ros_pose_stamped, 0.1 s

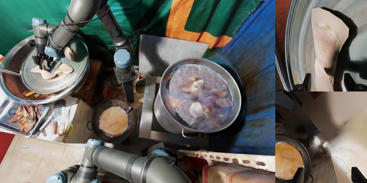R -428 -242 832, 1 0 -100, -90 -43 -1, 76. L -550 502 893, -42 -49 -77, 57 52 -64, 56. Camera -84 -218 1749, 12 34 -93, 94 -33 0
right_pose: {position: {x: -0.4277, y: -0.2415, z: 0.8322}, orientation: {x: -0.847, y: 0.532, z: -0.003, w: 0.002}}
right_gripper: {position: 0.0764}
left_pose: {position: {x: -0.5500, y: 0.5021, z: 0.8935}, orientation: {x: -0.370, y: -0.865, z: 0.324, w: 0.102}}
left_gripper: {position: 0.0561}

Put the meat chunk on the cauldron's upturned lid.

right_pose: {position: {x: -0.4279, y: -0.2415, z: 0.8324}, orientation: {x: -0.847, y: 0.532, z: -0.003, w: 0.002}}
right_gripper: {position: 0.0763}
left_pose: {position: {x: -0.5422, y: 0.5114, z: 0.9109}, orientation: {x: -0.374, y: -0.873, z: 0.298, w: 0.090}}
left_gripper: {position: 0.0559}
